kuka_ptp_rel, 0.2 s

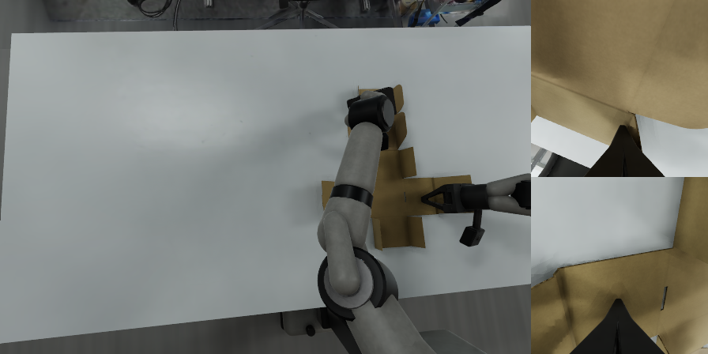R joints -62 51 -89 -99 -52 -32 -23, 336 -91 13, 1 40 -92, 2 92 40, 0. L joints -41 14 -38 -62 -85 -41 -37, 598 53 15, 40 -24 -89, -14 94 -32, 0. Camera 347 381 624, 12 -8 -99, -7 -100 7

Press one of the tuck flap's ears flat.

R: PTP_REL {A1 -0.07, A2 0.03, A3 0.00, A4 -0.05, A5 0.07, A6 -0.02, A7 -0.03}
L: PTP_REL {A1 0.46, A2 0.51, A3 0.37, A4 1.72, A5 -2.58, A6 -0.46, A7 3.77}
